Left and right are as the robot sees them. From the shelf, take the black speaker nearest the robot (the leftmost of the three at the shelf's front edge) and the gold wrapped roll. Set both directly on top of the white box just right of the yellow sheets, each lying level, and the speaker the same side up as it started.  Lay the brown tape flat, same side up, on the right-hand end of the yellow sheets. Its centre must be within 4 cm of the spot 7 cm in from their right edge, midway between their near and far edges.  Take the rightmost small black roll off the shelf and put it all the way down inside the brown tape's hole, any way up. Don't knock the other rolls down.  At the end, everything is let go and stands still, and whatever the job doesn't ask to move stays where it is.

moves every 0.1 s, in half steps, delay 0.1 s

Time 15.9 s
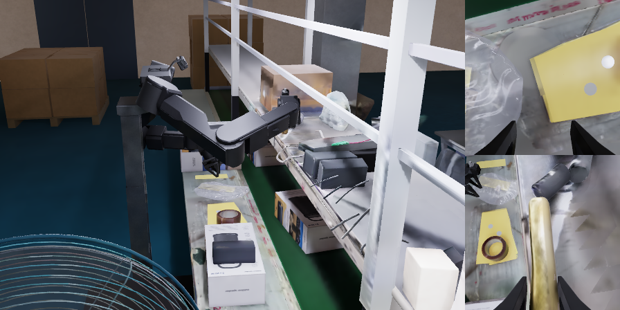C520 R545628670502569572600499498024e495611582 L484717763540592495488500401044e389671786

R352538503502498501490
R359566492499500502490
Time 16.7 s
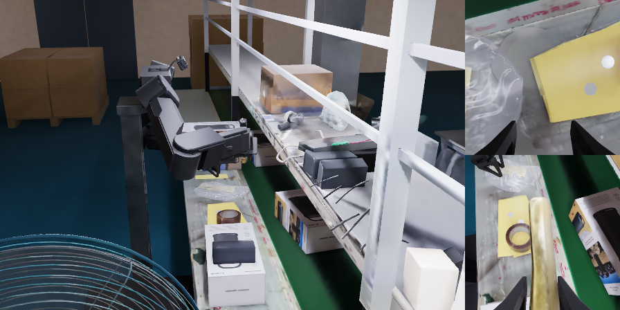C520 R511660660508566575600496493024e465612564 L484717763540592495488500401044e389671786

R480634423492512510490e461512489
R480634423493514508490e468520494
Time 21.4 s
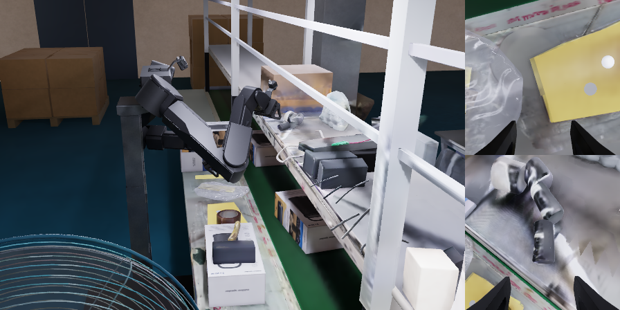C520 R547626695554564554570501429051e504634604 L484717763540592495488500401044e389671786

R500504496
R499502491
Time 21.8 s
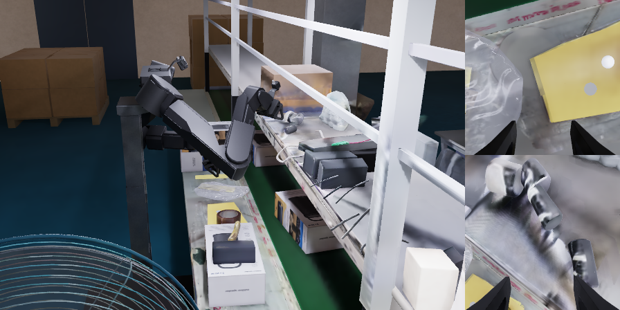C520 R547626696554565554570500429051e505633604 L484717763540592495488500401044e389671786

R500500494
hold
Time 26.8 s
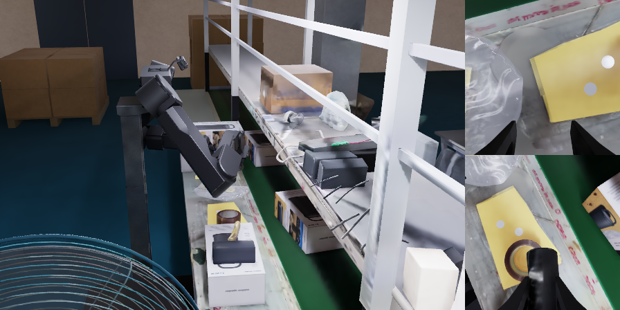C520 R506689708514587547596500472020e494649607 L484717763540592495488500401044e389671786

R471628514478498506490e477554547
R466628514479500509490
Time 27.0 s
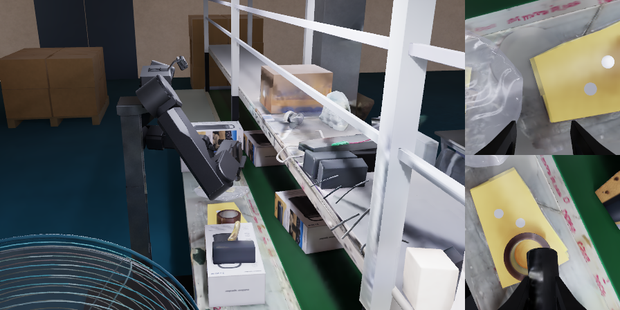C520 R503702709511591540596500473020e492655612 L484717763540592495488500401044e389671786

R469624511478500506490
R483600506481502503490
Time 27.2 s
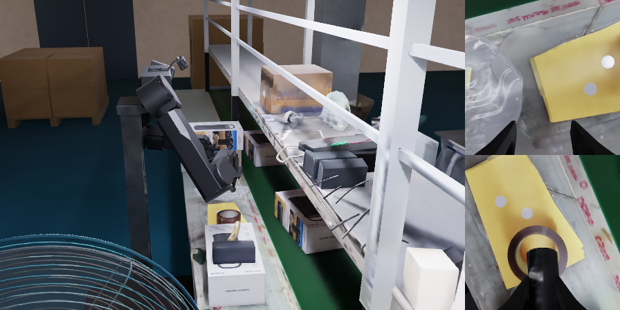C520 R498716710508594532597500474020e490659617 L484717763540592495488500401044e389671786

R485578505486502503490
R504534502494502500490
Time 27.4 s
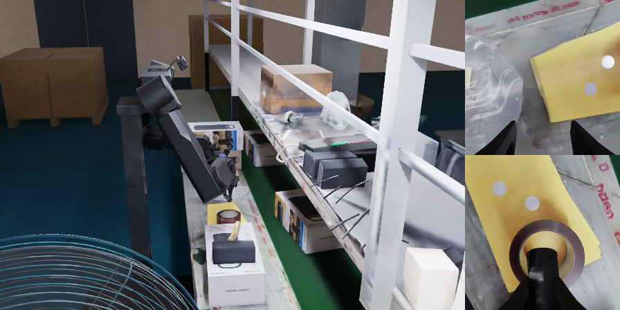C520 R495725711506596527597501474020e489662621 L484717763540592495488500401044e389671786

R510506502
R516488504e497500497
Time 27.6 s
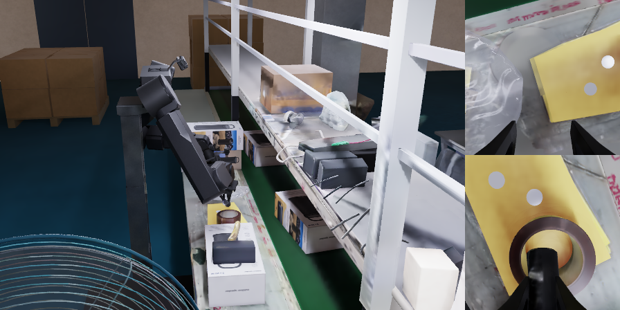C520 R495727710506597525597501474020e488663622 L484717763540592495488500401044e389671786

R516486504
R515486506
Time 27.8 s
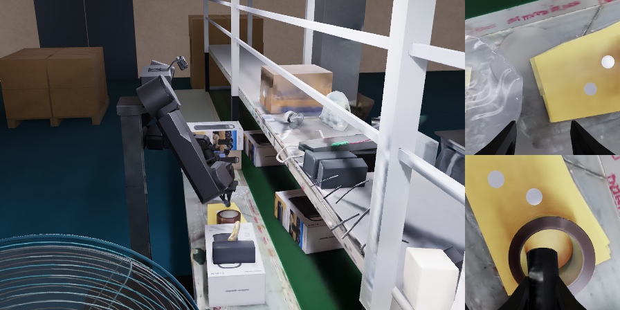C520 R494727710506597525597501474020e488663622 L484717763540592495488500401044e389671786

R517484505
R516486504
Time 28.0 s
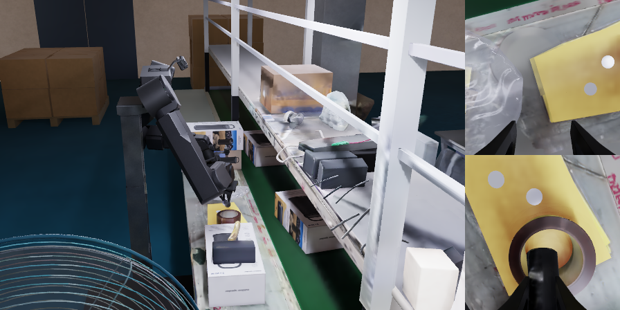C520 R495727710506596526596501474020e488664622 L484717763540592495488500401044e389671786

R511488505
R510492502
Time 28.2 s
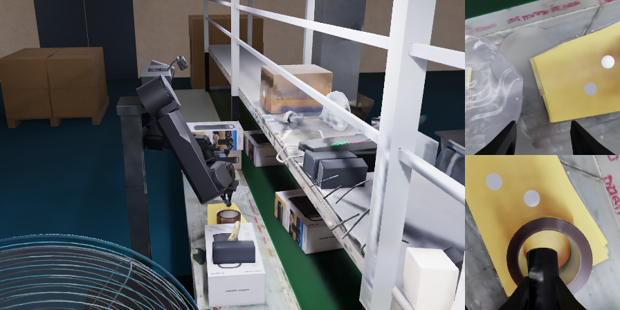C520 R496727710507596526596501473020e488664622 L484717763540592495488500401044e389671786

R508494501
R508496501
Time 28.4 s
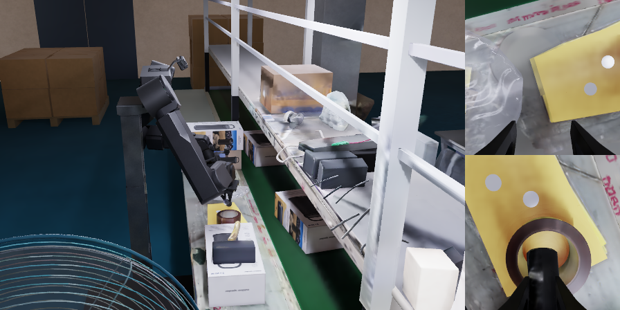C520 R496726711507596526596500473020e488663622 L484717763540592495488500401044e389671786

R504498500
hold
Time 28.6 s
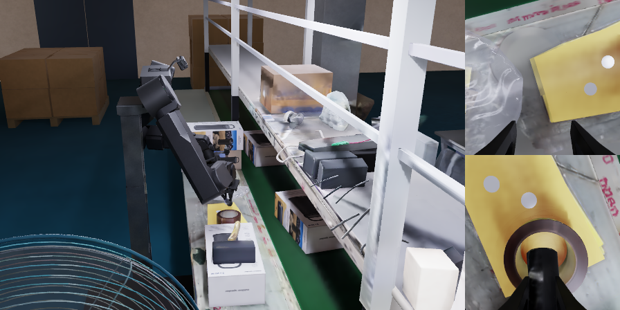C520 R497726711507596526596500473020e488663622 L484717763540592495488500401044e389671786

hold
R502524494
R504550491
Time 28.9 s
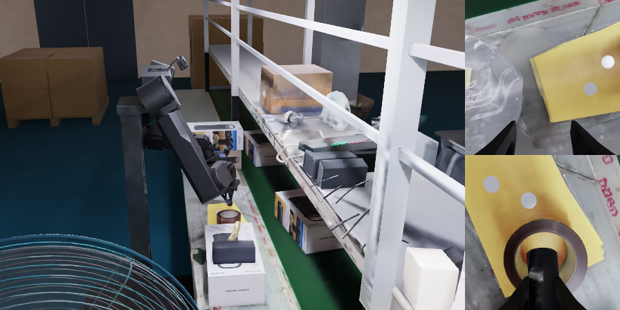C520 R497726712507596528597500474020e488663622 L484717763540592495488500401044e389671786

R500570483
R493576484495502502490
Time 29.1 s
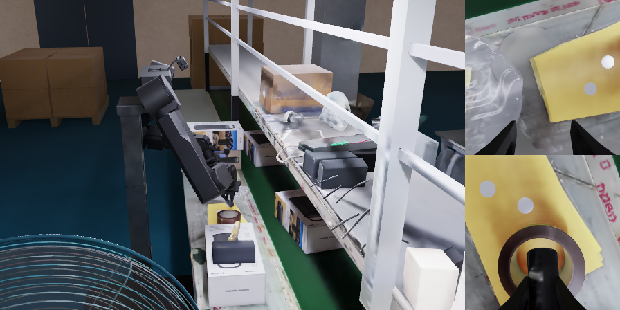C520 R500731710509595528596499473020e488664622 L484717763540592495488500401044e389671786

R479574494496500505490
R474570494496498505490
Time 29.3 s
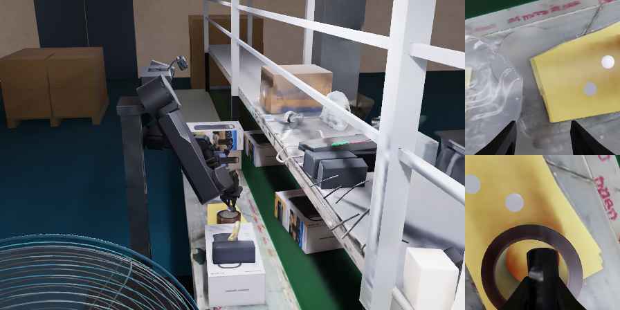C520 R500736710509595529596499472020e487665623 L484717763540592495488500401044e389671786

R479560494
R481552492
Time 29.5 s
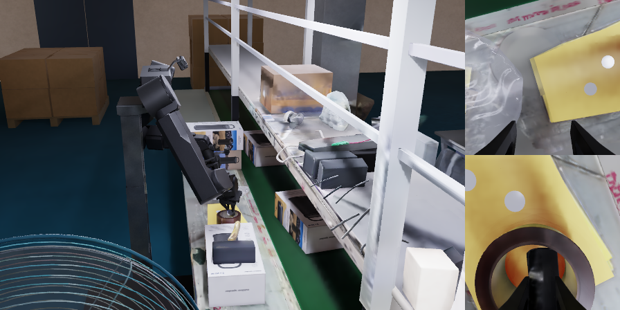C520 R499741710509595528596499473020e486665625 L484717763540592495488500401044e389671786

R481534494497500503515
R479522498497498503514
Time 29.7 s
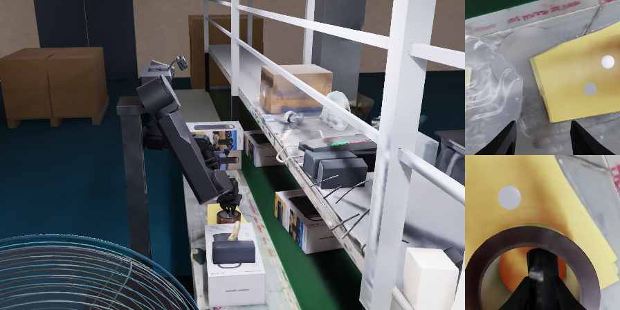C520 R500744710509596528596499472021e486666625 L484717763540592495488500401044e389671786

R479514498497498503513
R479514498
